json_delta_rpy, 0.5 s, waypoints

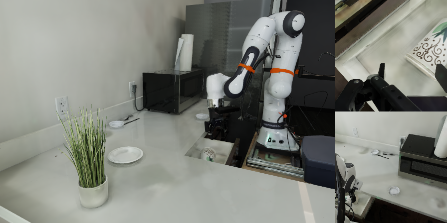R 245 248 -1, -15 8 -98, 57 82 -2, 73. Camera -31 1297 447, 47 -84 -27, -87 -49 0

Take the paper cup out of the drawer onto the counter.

{"arm": {"position": {"x": -0.5, "y": 18.9, "z": -11.9}, "rotation": {"roll": -6.1, "pitch": 0.2, "yaw": 40.3}}}
